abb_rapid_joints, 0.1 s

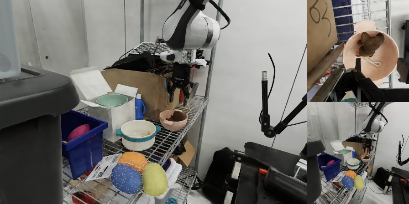R joints -13 44 -13 -96 15 139 -122, 626 -280 113, 3 0 -100, -100 3 -3, 60. Camera 345 349 372, 50 -79 -36, -83 -55 3
MoveAbsJ [-12.7,43.6,-13.0,-95.6,15.2,139.1,-122.3], vmax, fine, tool0;
g_MoveTo 60.1;

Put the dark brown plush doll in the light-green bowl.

MoveAbsJ [-13.3,44.8,-12.3,-95.9,16.4,141.8,-123.5], vmax, fine, tool0;
g_MoveTo 59.8;
